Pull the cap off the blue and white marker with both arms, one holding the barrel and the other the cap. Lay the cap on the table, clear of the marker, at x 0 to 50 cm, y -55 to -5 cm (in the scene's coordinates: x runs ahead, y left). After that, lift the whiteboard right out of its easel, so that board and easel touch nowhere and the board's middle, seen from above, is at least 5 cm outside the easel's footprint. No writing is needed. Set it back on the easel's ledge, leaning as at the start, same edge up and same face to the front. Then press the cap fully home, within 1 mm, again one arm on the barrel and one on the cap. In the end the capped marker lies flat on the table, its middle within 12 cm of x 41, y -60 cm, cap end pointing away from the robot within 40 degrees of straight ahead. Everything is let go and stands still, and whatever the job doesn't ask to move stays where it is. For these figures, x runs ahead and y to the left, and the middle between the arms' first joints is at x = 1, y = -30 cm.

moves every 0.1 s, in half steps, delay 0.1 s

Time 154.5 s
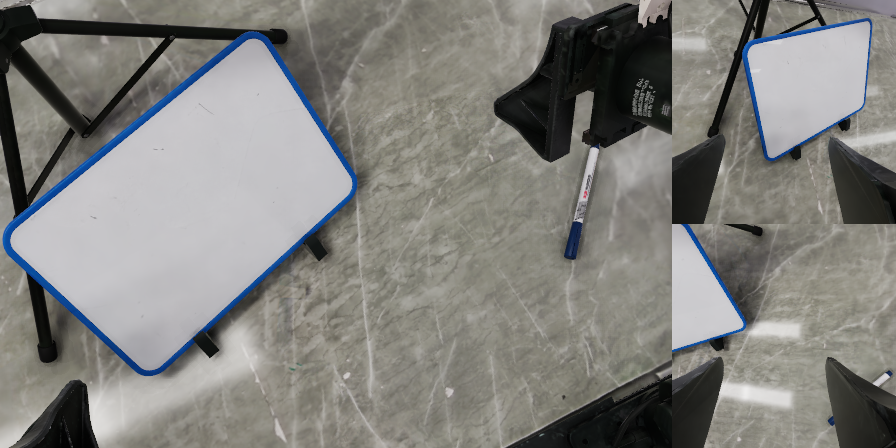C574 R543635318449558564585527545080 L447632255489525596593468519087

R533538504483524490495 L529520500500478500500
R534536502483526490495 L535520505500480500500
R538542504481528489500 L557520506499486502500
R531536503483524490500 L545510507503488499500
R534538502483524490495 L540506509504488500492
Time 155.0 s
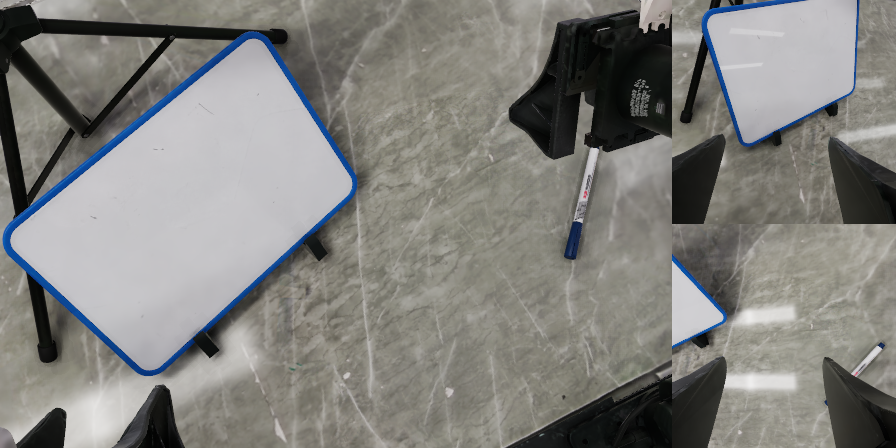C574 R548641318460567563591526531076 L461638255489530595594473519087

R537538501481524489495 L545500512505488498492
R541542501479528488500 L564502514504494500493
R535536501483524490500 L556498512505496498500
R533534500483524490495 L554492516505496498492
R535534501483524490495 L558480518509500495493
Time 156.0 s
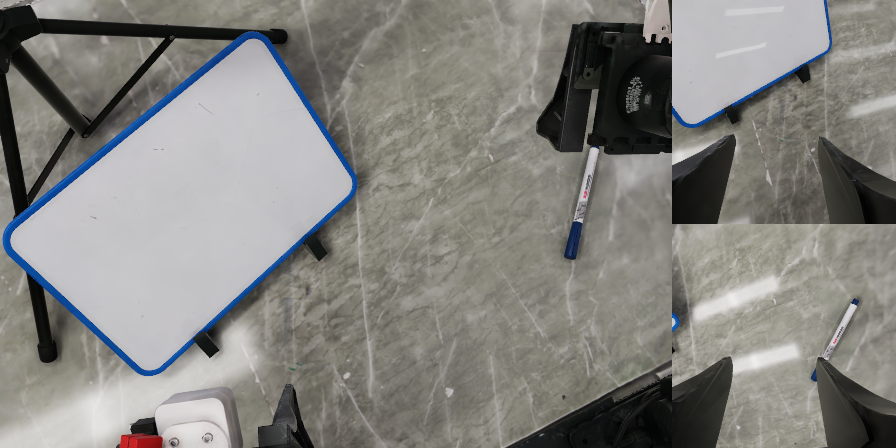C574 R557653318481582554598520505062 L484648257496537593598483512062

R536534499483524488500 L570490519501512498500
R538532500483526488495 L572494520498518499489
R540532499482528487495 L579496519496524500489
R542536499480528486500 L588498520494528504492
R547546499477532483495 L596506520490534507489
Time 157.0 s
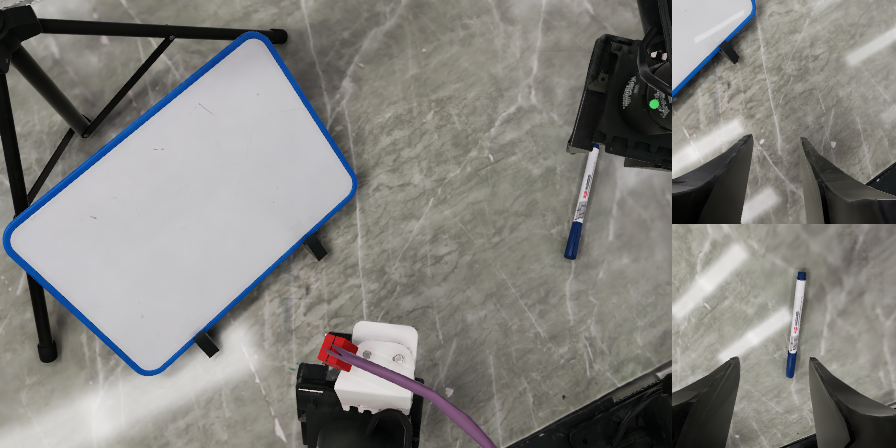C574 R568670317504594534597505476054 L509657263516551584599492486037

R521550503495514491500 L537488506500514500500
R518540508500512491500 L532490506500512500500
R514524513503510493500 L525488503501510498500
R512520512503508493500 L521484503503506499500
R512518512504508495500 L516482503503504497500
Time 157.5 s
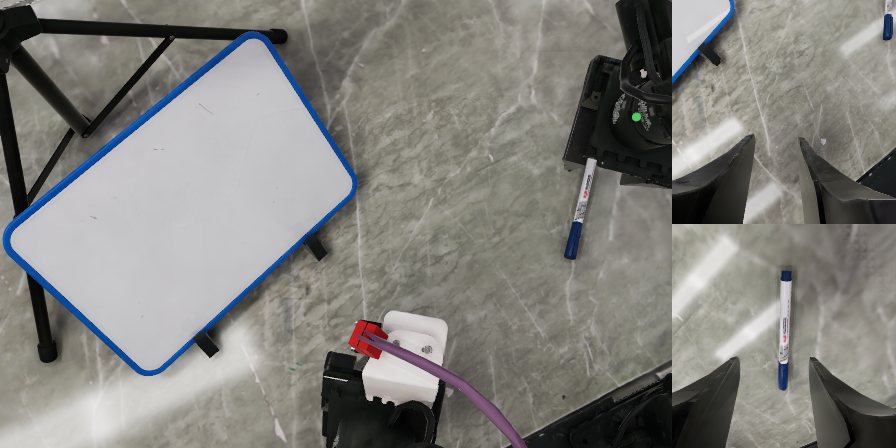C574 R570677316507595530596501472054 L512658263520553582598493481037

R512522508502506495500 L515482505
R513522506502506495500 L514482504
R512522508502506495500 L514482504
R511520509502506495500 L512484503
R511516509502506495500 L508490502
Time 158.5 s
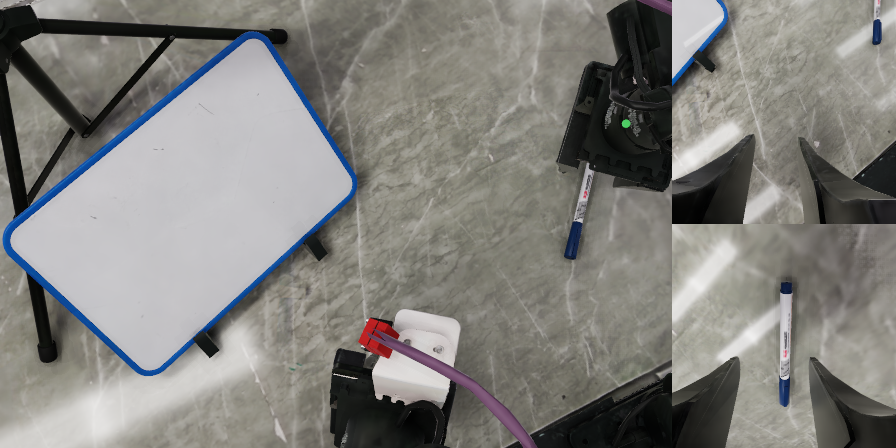C574 R570682317508595530596501471054 L514656264521552583598492480037

R510504502502504496500
R507502503
R505500502
hold
hold
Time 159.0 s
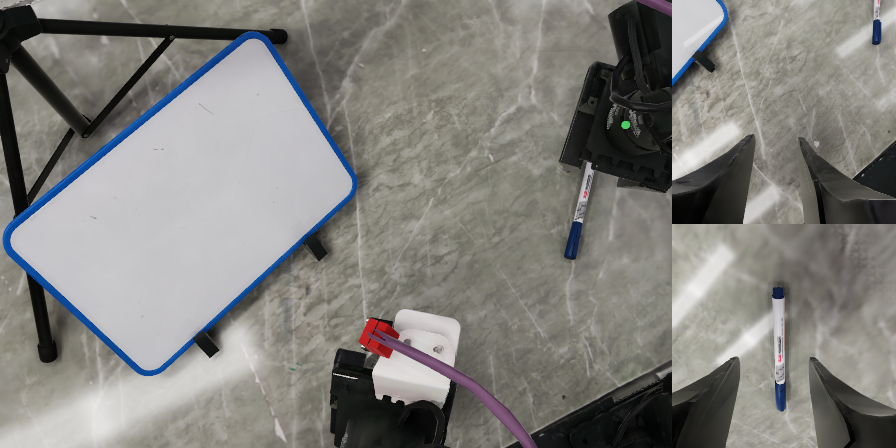C574 R571682317510595530595500469054 L514656264521552583598492480037

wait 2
R501510503
R503520503
R503524503
R502526501
R501520503
R500518504
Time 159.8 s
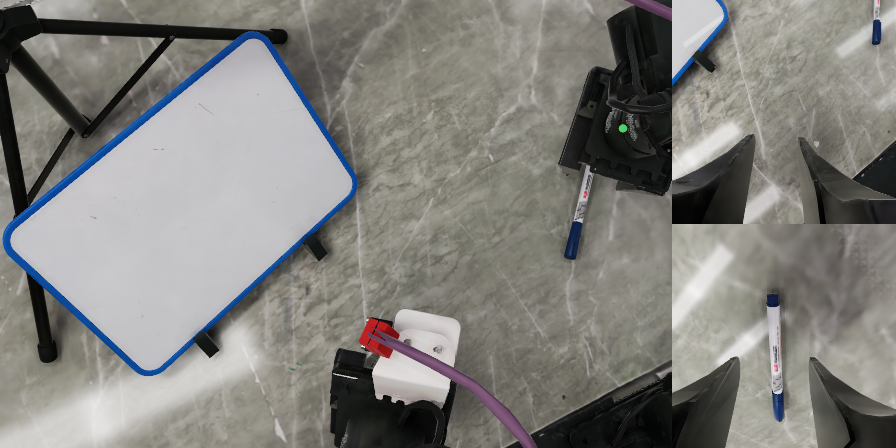C574 R572686317511595530595499468054 L514656264521552583598492480037

R501516503
R499518502
R499520502
R499516502
R499512502
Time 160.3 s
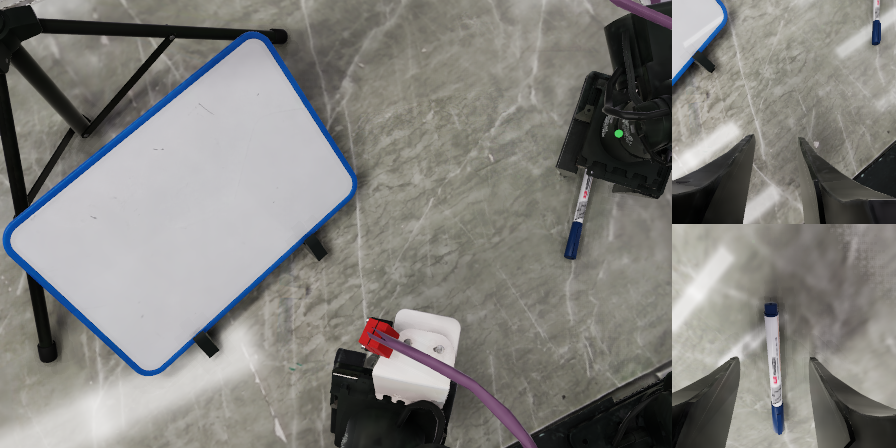C574 R573689318511595530595500467054 L514656264521552583598492480037

R497504501
hold
hold
R499502497
R499502497
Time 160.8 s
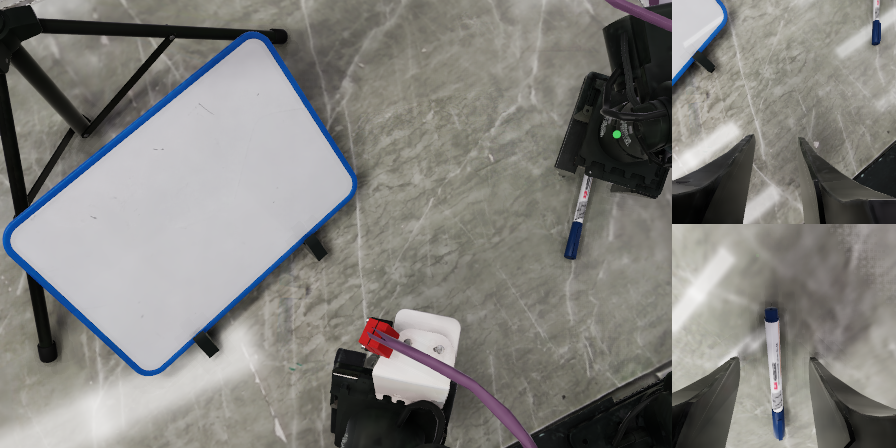C574 R573690318511595531595500468054 L514656264521552583598492480037

R499502497
hold
R498500499500500500460
R498500499500500500460
R498500499500500500460
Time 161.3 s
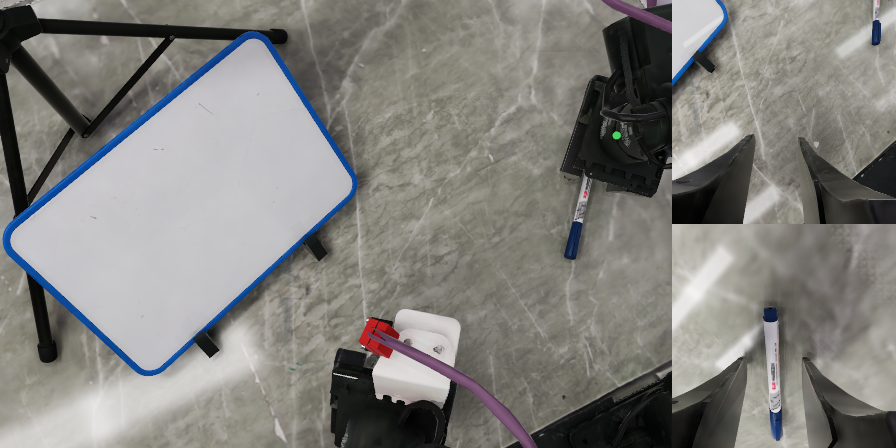C574 R573690318511595531595499469015 L514656264521552583598492480037

R498500499500500500485
R498500499500500500492
R498500499500500500493
R498500499500502500493
R498474499
R498448499
R480426491500500504493
R460406486504498511493
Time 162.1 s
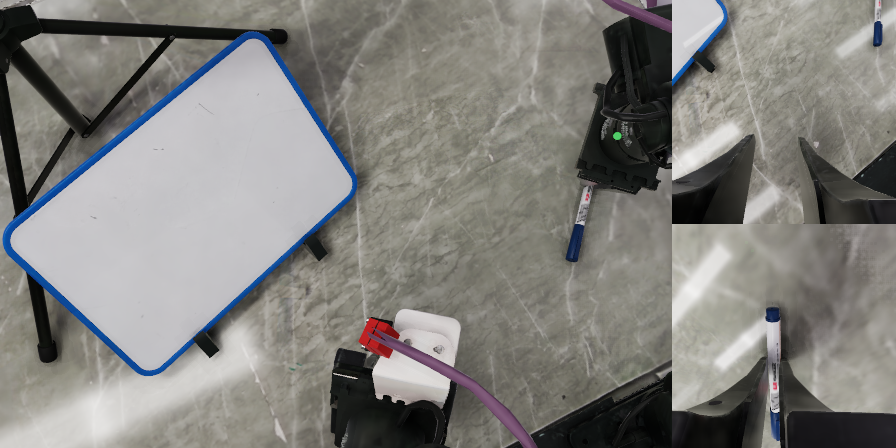C574 R573688316511595528595498469009 L514656264521552583598492480037

R449406487507498514493
R433424474506498520493
R422444464504498524493
R414456458504498526493
R409460458505498528493
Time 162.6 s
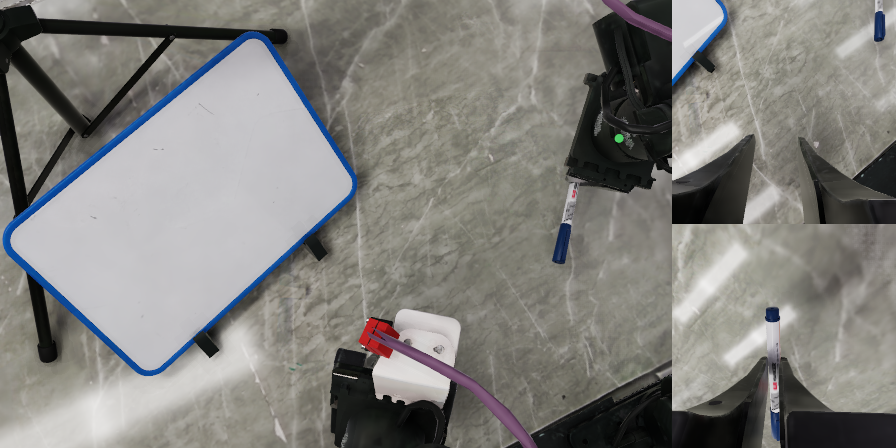C574 R561677313501594534596508473009 L514656264521552583598492480037

R410464457504500530493
R413470454502502529493
R412472451502502529493 L503504508
R412472453502502529493 L505508518
R412470457504502530493 L507512523
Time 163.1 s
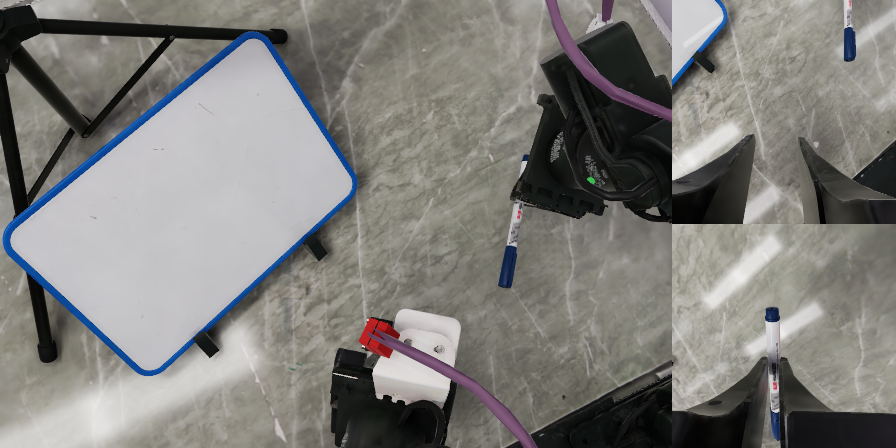C574 R545672305487592537595523477009 L515656264522552583598492480037

R416470464505502528493 L508514526
R423470471505502527493 L504512526
R433472478506504525493 L503508523
R444474483505504522493 L502504519
R453474487506504520493 L501504516
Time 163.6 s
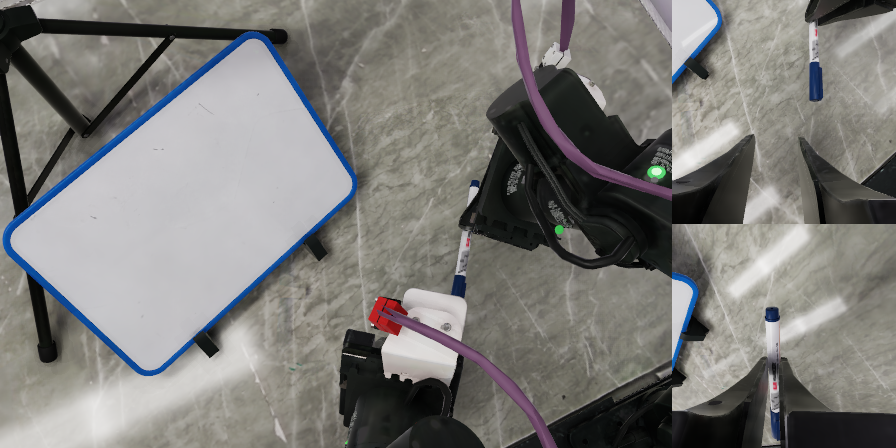C574 R533670299477590538592533479009 L516659268522552582598492480037

R468478494506504516493 L501502512
R471478496505502513493 L500504513
R475480497505502513493 L500504513
R473480496506502511493 L501506516
R473480496506502511493 L499506517
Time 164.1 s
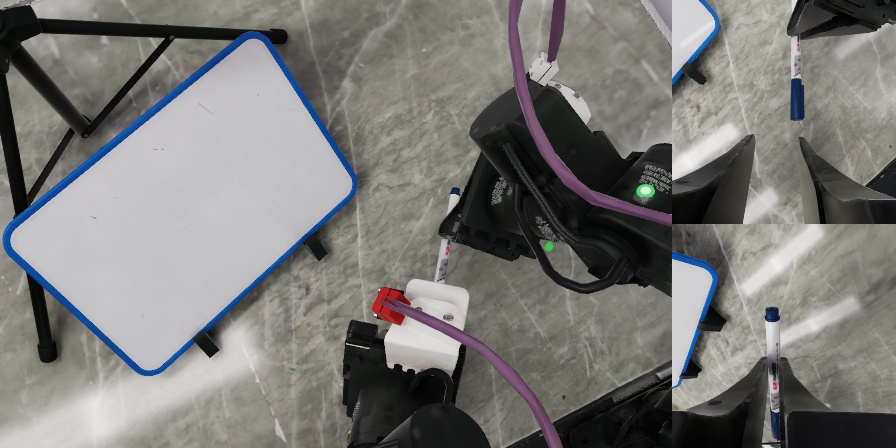C574 R528669297472588538590538479009 L517659270522552583597491479037

R474480495506500511493 L500506515
R475480497506502511493 L500506515
R480480500507502510493 L499504513
R484482501507502510493 L500502509
R489484504506502507493 L498502505
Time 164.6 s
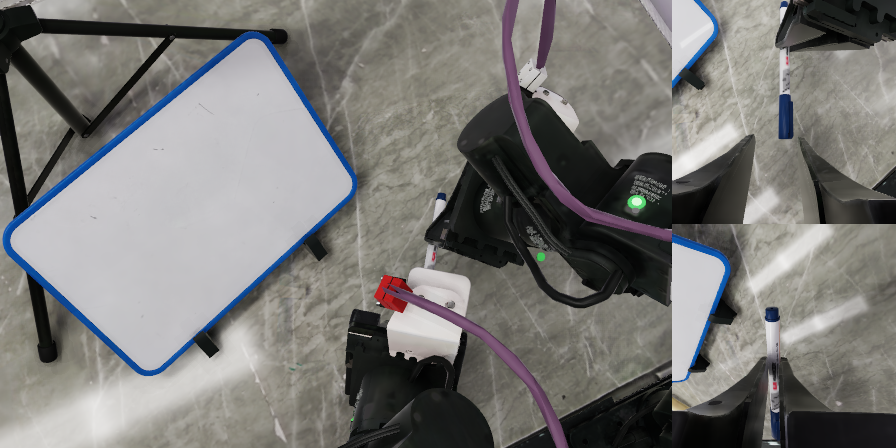C574 R525668296469587538589541480009 L517660272522552582597491479037

R493484506506502507493 L498500505
R494484504506502507493 L498502505
R494484504506502505493 L497502503
R494486504505502504493 L498502504
R497490503
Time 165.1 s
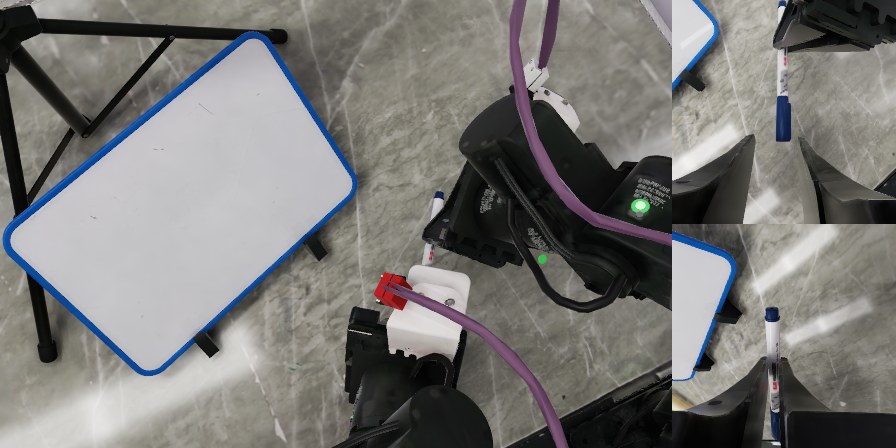C574 R524667296467586540588543480009 L517660272522552583597492479037

R498494504
R498496504
R498496504
R498496504
R497496501
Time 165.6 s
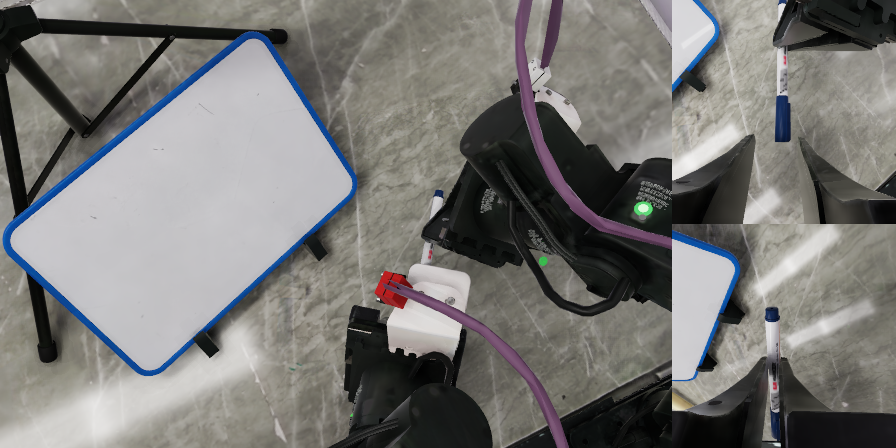C574 R524666296467585541588543480009 L517660272522552583597492479037

R497496501
R497496503
R497496501
R497496501
R497496501
R497496501
R497496501
R499496502
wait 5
L502506505
L505512513
L509518519500500500495
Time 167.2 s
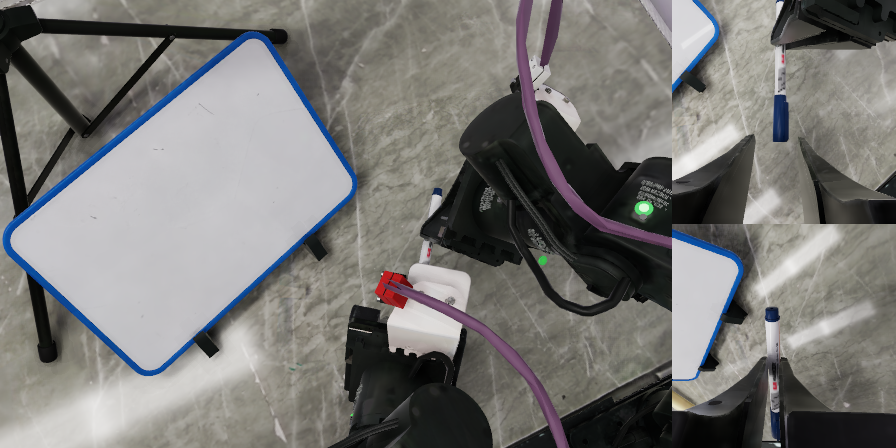C574 R524666296467585541588544480009 L517661273522552583597492479037

L510522522499502502495
L511520520500502500494
L511514518
L509508513
L507502508
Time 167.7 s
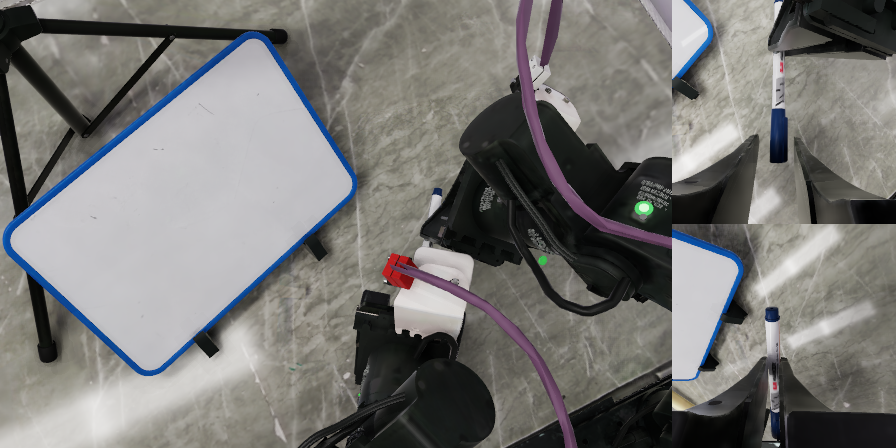C574 R524666296467585541588544480009 L519665277522553582598492479030

L503498503502502501469
L501498503502502501469
L500498500502500501481
L500498500502500501489
L500500500500500500489
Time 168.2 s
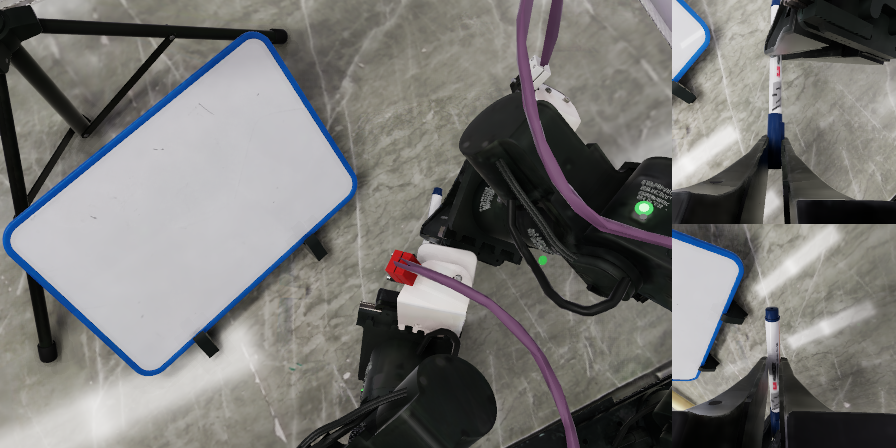C574 R524666296467585541588544480009 L519665277522552582597492479012

L500500500500500500489
R501502498500500500525
R501502498500500500525
R500502500500500500522
hold
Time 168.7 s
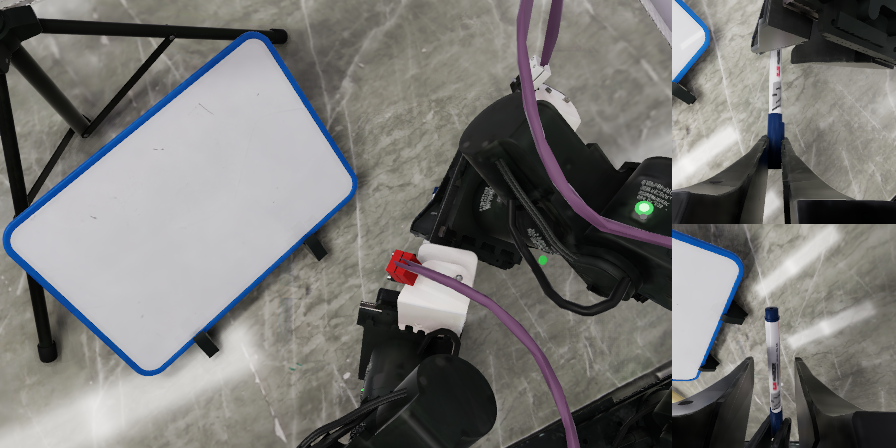C574 R524666296467585541587544480032 L519665277522552583597492479012

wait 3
R509480484501492503500 L495502498501506503490
R518460471501486507500 L492502494501512503490
R524452462503472512500 L485502489505522504490
R524454458503460517500 L477506483506530507490
R522474462501452518500 L473502477507538508490
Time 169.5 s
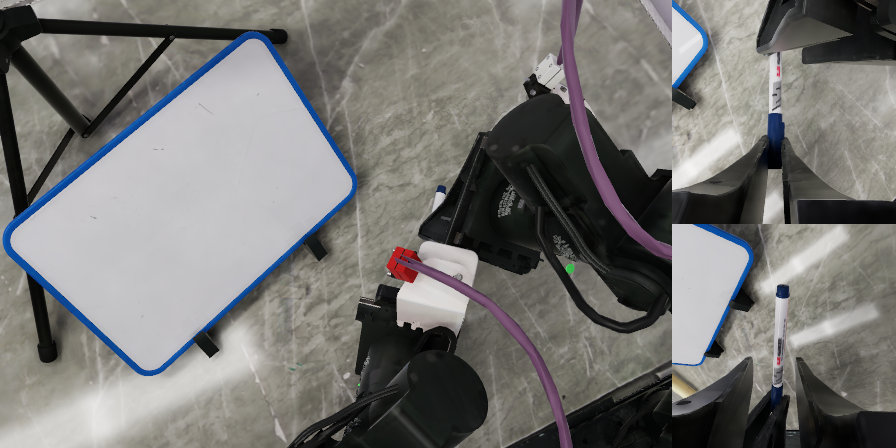C574 R526658294458580542585551488032 L518667277526553581596495472012

R521494459500446515500 L478486477511542505490
R519508454498440514500 L485476480513546501490
R516508450499438517500 L488478477513548501490
R513500449500436520500 L487484474512550503490
R513498449501434522500 L487490472511550505490
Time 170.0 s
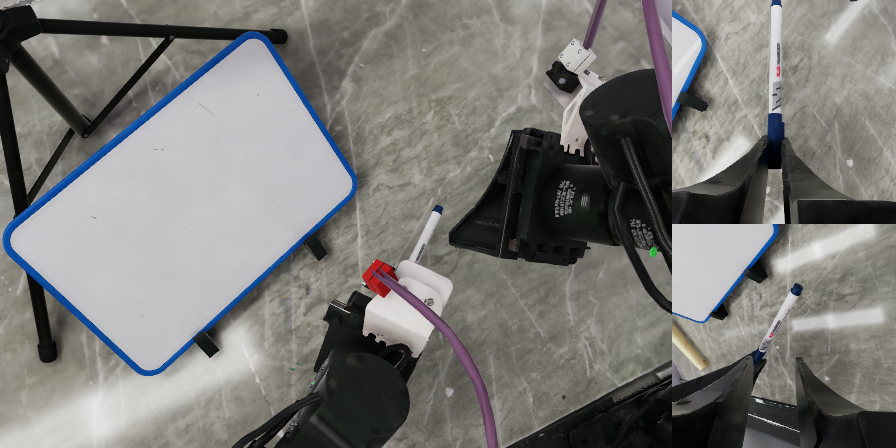C574 R530654291442575533581559508032 L513667275540551576589499454012

R512496446501434522500 L487490470511550505490
R512496446500434524500 L487490470512550503490
R511496443500434524500 L488490468512550503490
R511494443499434526500 L489492466512552503490
R505494445500434529500 L490492465511552505490
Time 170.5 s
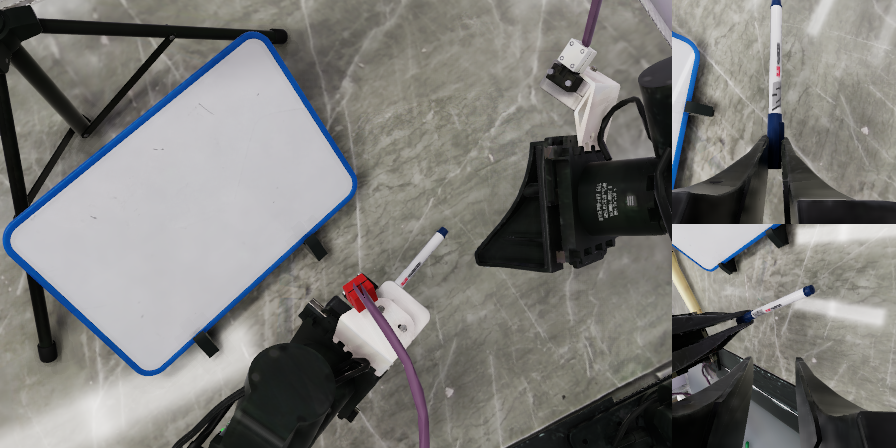C574 R534652286426566513565567535032 L508667273557550565573504432012

R500488447502434529500 L491494463511552505490
R487486452505434533500 L490496460511552505490
R479484455506436536500 L488504455507552508490
R468492459503438537500 L487508452505554509490
R459496459503440537500 L487510452503554508490
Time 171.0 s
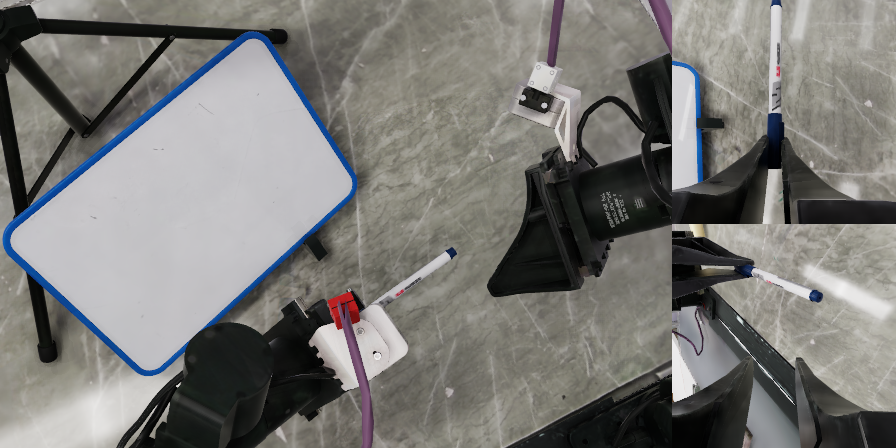C574 R534653281419558489545572552032 L505665272569547554556512418012

R446504460503442537500 L487508452503554508490
R437508460505444537500 L491500456504554506490
R450500475505460533500 L500494462503542503490
R450500484505466533500 L503494464502538501490
R454498490504474530500 L503500464497532501490
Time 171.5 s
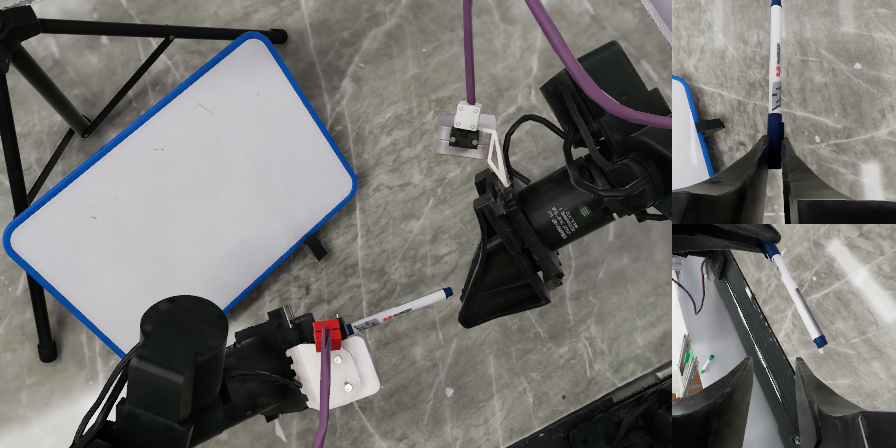C574 R527658275420549465519576562032 L501666269578549539534518408012

R451500486503474528500 L501502465496530500490
R455500488502476525500 L500502471496526500490
R465496490501480522500 L503504470494522499490
R469496495500484520500 L508502473495520498490
R472494494500486520500 L508500473495518498490
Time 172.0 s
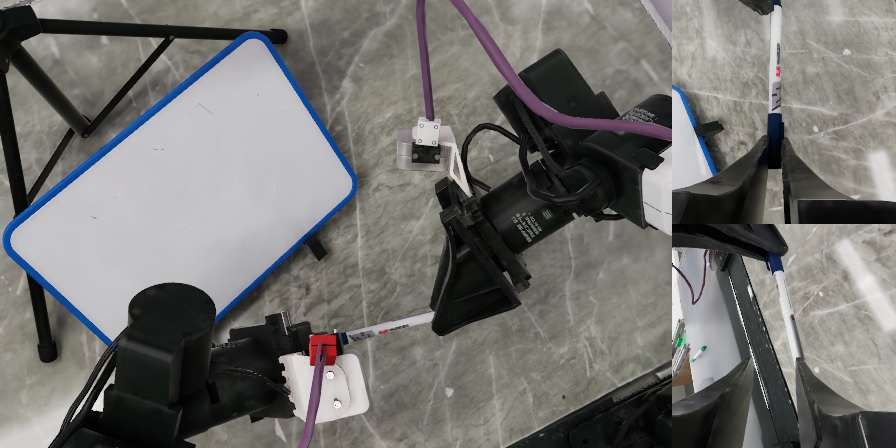C574 R521661274422544456505575566032 L500666267581551531523521405012

R471492491498486519500 L505504474493516497490
R471492491496486518500 L503506475490516498490
R472492489496486518500 L503508475490516498490
R476490491496488518500 L503508475490514498490
R482486492497490516500 L504508473490512498490
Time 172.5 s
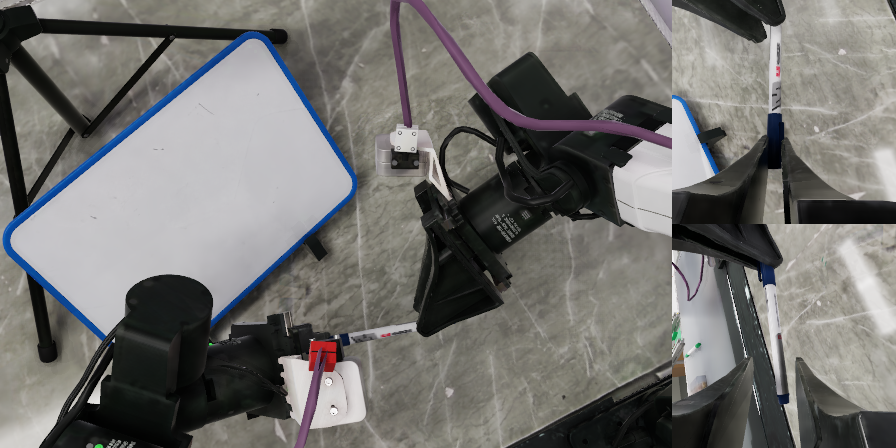C574 R517663274423542453500575567032 L500665267582550527517523404012

R486484492495492515500 L504508473488510497490
R488484492493492515500 L505506476488508497490
R489484491494492513500 L505506480490506498490
R491486491494492513500 L504504486494504499490
R493486490495494511500 L502502492
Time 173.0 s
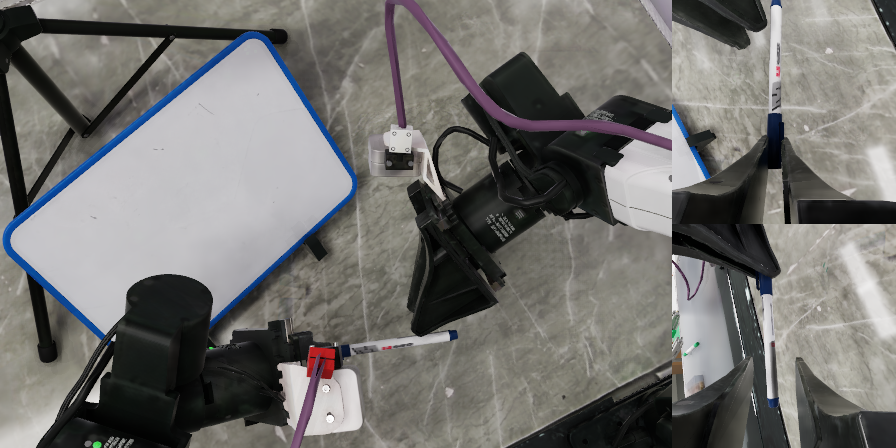C574 R516663273422540451497574567032 L500666265583551522514519403012

R494488493496496509500
R498492495496498505500
R499496497
hold
hold
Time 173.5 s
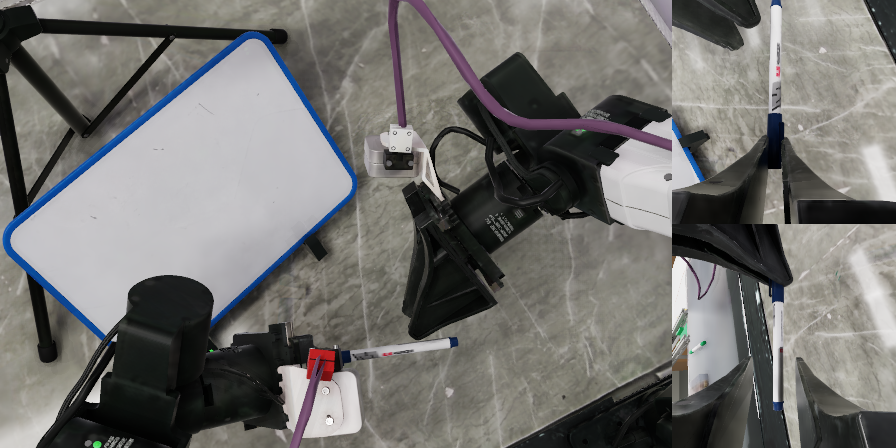C574 R515661273422535449492576565032 L500666264583551521514518403012

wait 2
R497510492
R494516484
R491524476
R494532471498502499500
R496532470
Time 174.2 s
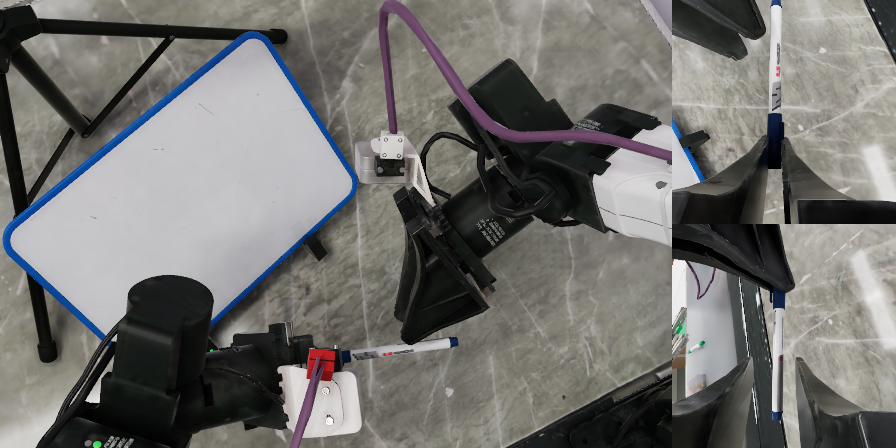C574 R514663270422535447490576565032 L500666264583551521514518403012

R494528475
R494516484
R497510492504504500500
R501506498503506499500
R504508500503506497500
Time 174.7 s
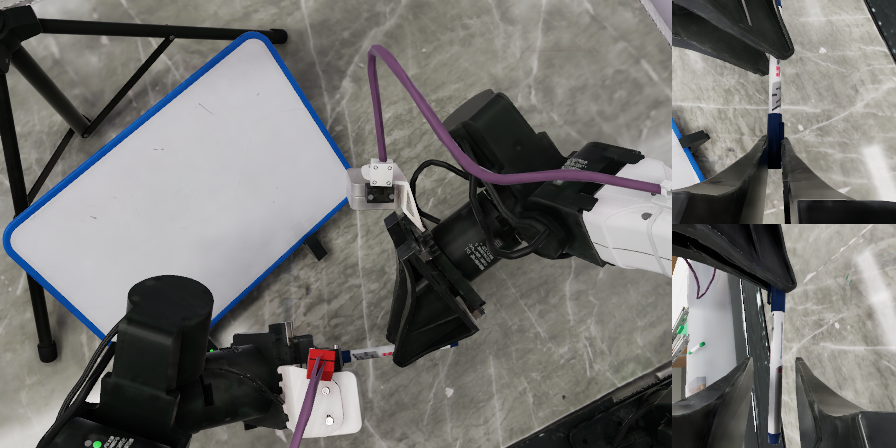C574 R512665267422533447489576564032 L500666264583551521514518403012

R508508497502504496468
R509510495502504496468
R509508495502504495480
R508508497500504496493
R505508498500502496493
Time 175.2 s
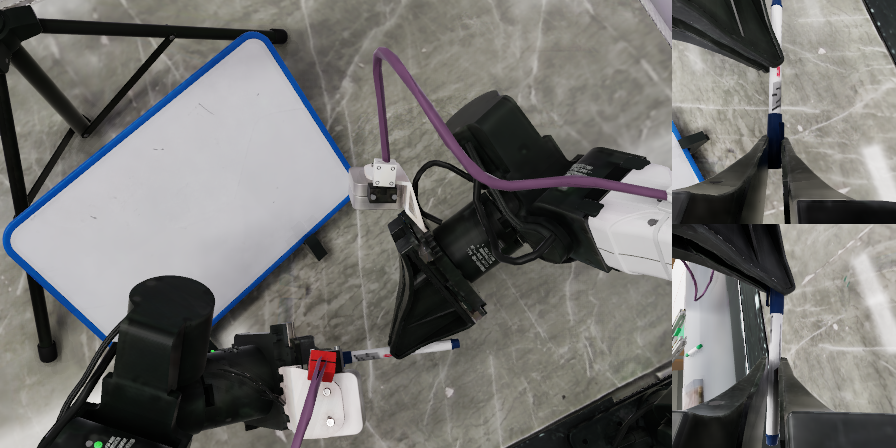C574 R512665267421534449489575565009 L501666264584551521513518403012

R505508498498502495493
R510510498496502494493 L489502504499496502490
R514512498495502491493 L481506502497494503490
R520514496493502490493 L472510503496492505490
R523514493492502488493 L464514501495490506490
R527516493492502488493 L457516502494490508490
R532518493491502487493 L449520501494488508490
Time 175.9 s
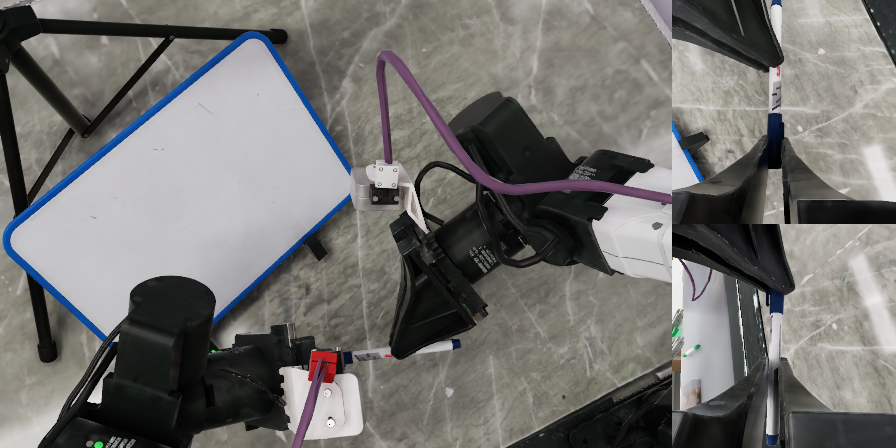C574 R512665267421534449489574566009 L501666264584551521513518403012

R545518494491502487493 L439520499491488509490
R552514493490502489493 L435516497494490508490
R552508487489498491493 L447510491499494506490
R549502489493496497493 L455506484
R558496502497498501493 L475518469491496500490
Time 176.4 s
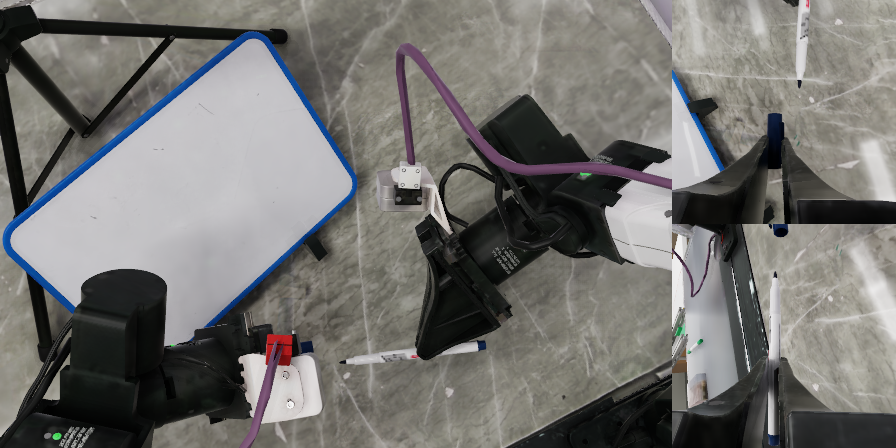C574 R520669267422538450497578563009 L490667267580553527520519404012

R570492510 L491536456485492495490
R576486531505502504493 L504548449479490493490
R574482545511506505493 L508546453480488491490
R573480553517508506493 L510534465483486490490
R567480559521510503493 L512526470486484492490
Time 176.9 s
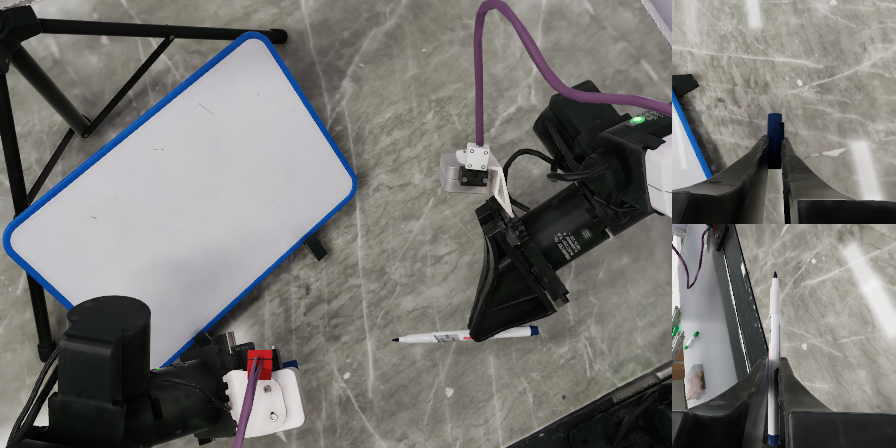C574 R534668274419539457502575566009 L488674261580554528526511404012

R562480566522512501493 L513528471486484492490
R557480572523514502493 L513528471486484492490
R555480576523516502493 L511532472486484492490
R555482578523516502493 L510536474486484492490
R554482580522518499493 L510538474486484492490
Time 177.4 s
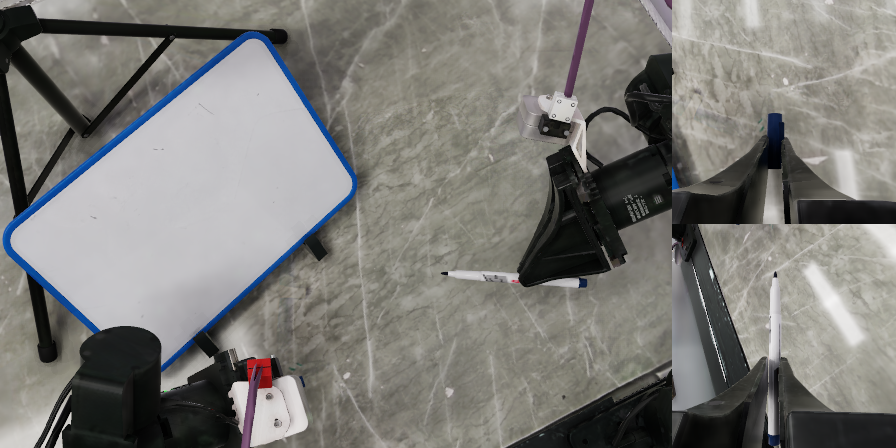C574 R546666287414544475511564576009 L490679258579552531534504406012

R551482576522516501493 L509538480489488495490
R545484569520516500493 L507540484491492496490
R539486560515512500493 L505540485490494498490
R532486550513510501493 L504538482490496498490
R526486545511508501493 L502534481491498500490
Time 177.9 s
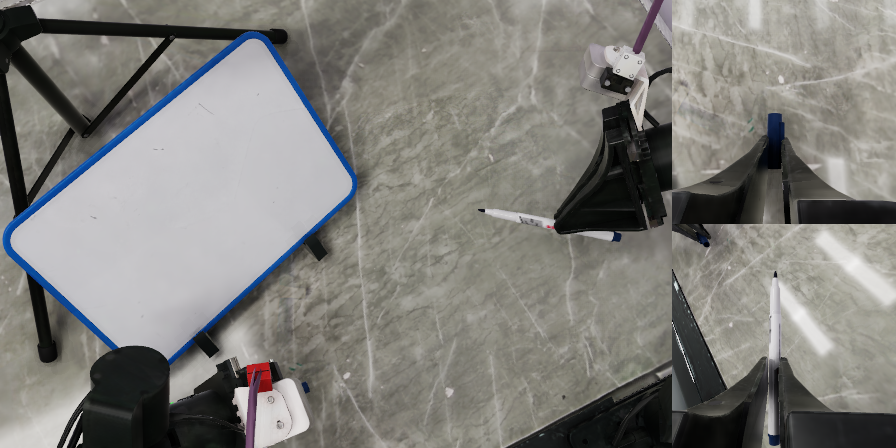C574 R554665299412547491521554582009 L490683257579550535539501408012

R518488532506506501493 L504526482491498500490
R515488529505504502493 L503528479491498500490
R513490528505504502493 L503530479491500500490
R515488533507504503493 L502534477489500499490
R516488532506506501493 L502536477488500501490
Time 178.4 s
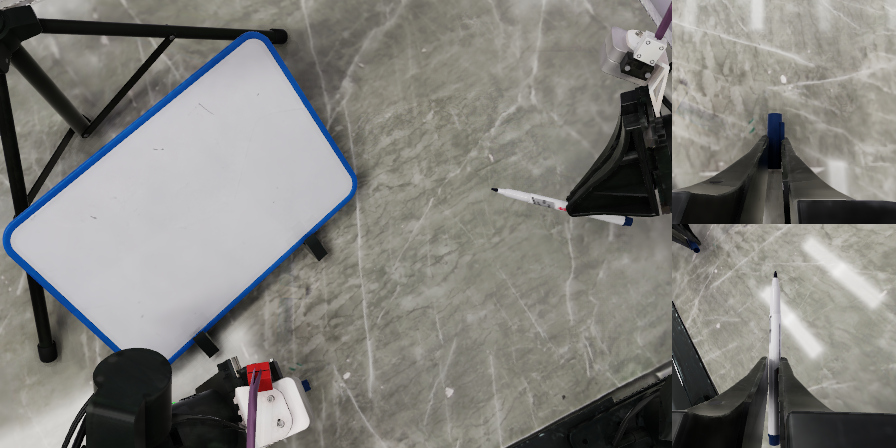C574 R557665302412547496524551582009 L491684258579550535540502408012

R515488533508506502493 L502534477491500500490
R515488533508506502493 L502532477491500500490
R512488532508504502493 L502530477491500500490
R509488528505502502493 L502526477491500500490
R506490525505502502493 L502522477491500500490
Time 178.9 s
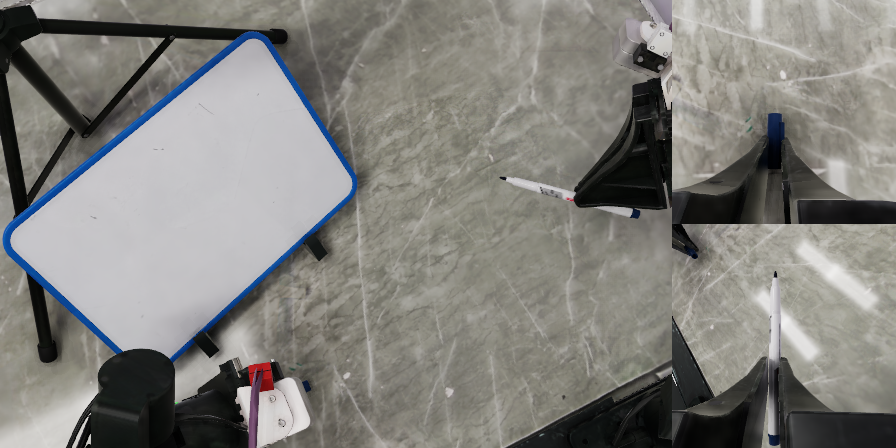C574 R558664304412548499526550583009 L491686258579550536540502408012

R505492522 L501522474488500501490
R506490520 L501522474488500501490
R506490520 L501522474488500501490
R505492518 L502522477488500501490
R500494509 L500516485491500500490
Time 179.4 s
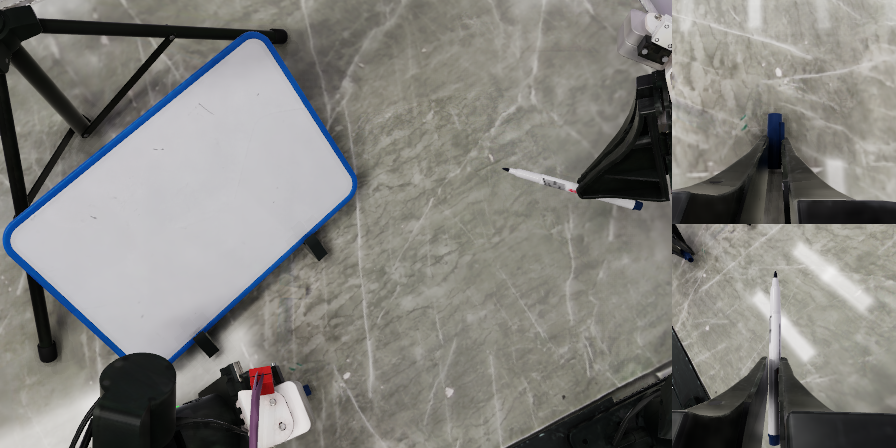C574 R559664307412548501527548584009 L491688256579550535540501408012

R497496501 L501512489493500501490
R496494498 L499512488
R496494498 L499512488
R496494498 L499512488
R496496498 L498510490
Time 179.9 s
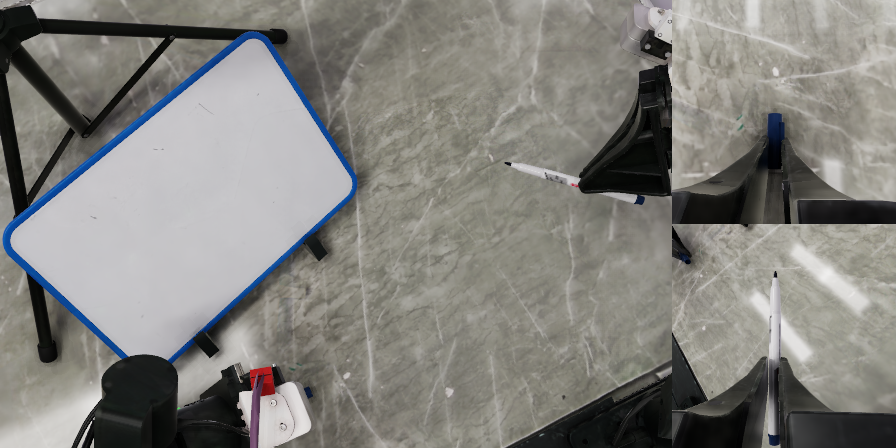C574 R559664307412548501527548584009 L491688256579550535540500408012

R496496498 L498510490
L498510490
L498510490
L498510490
L498510490
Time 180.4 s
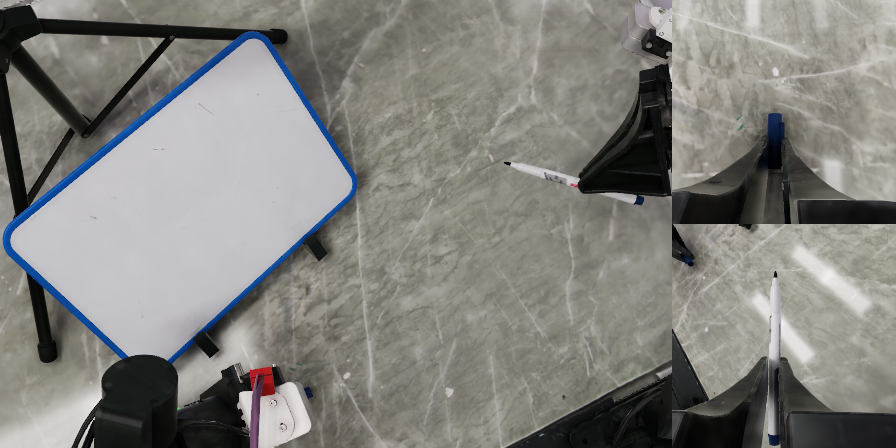C574 R559663307412547501526548584009 L491688256579550535540500408012

L498510490495500502519
L498510490495500502519
L498510490495500502517
L499510488495500502500
L499510488495500502500
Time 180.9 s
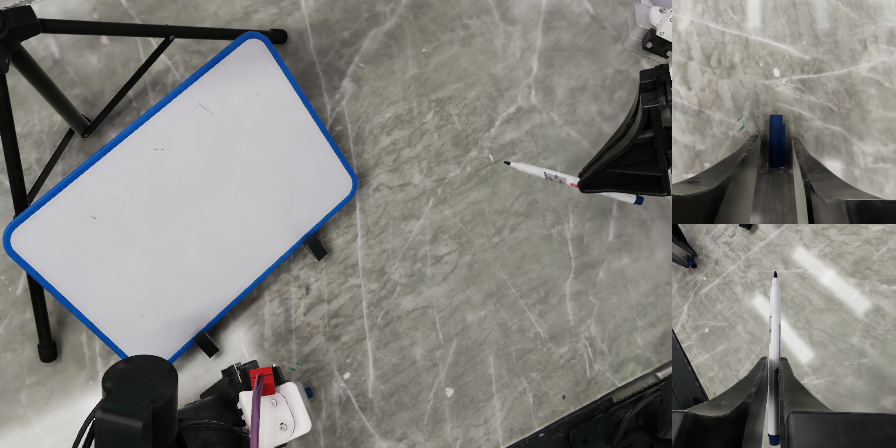C574 R559663307412547501526548584009 L491688256579550535540501408029

L499510488495500502500
L499510488495500502500
L491484485495500502500
L482458481493500501500
L457430483492494494500
L434406494494486484500
L419406514498478471500
L419420522500476462500
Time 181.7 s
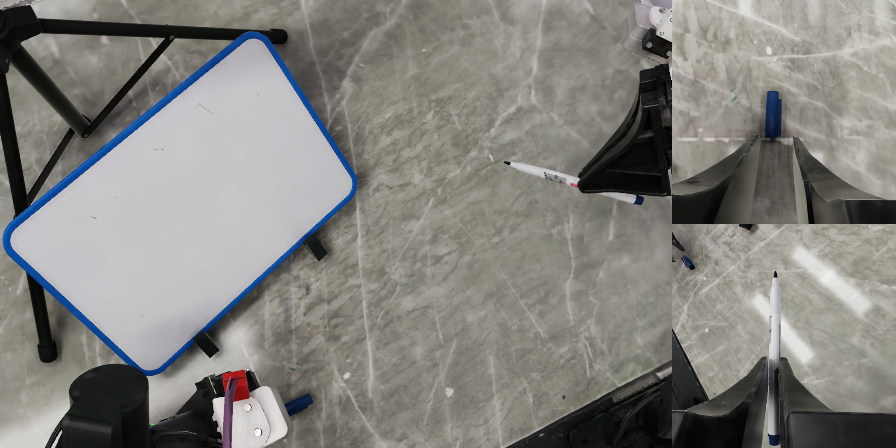C574 R559663307412547501526548584009 L482681252577552537548490413029

L426434523499476458506
L427440519498476455506
L428440518499476453506
L426442517502476453500
L425442519502476453500
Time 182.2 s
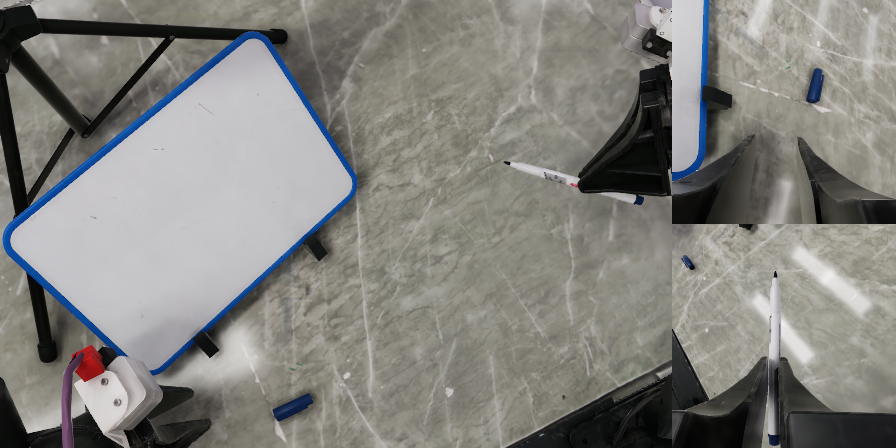C574 R559663307412547501526548584009 L465677255576539552563470429035

L422442521504476453500
L418438526507476457505
L414436529508476458505
L419438542512482468505
L428438553516488479500
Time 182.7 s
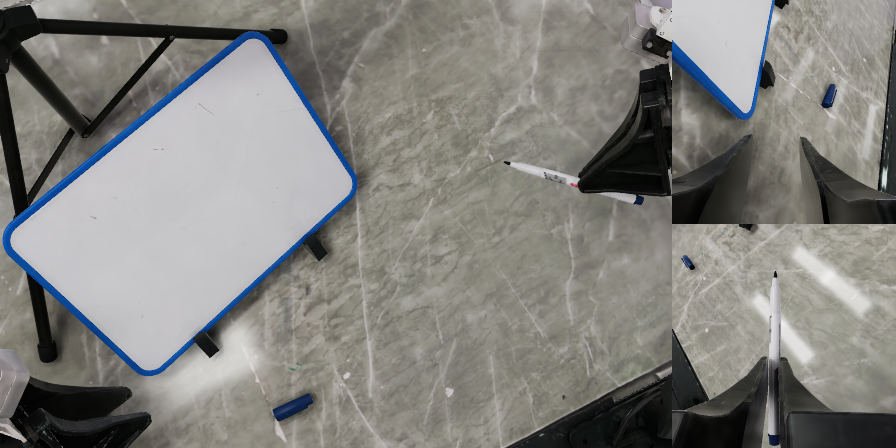C574 R559663307412547501526548584009 L450675256571525566566445449040

L438440559521496488500
L444440556522498495500
L449446549523498497500
L457450542522500501500
L463452538523502504500
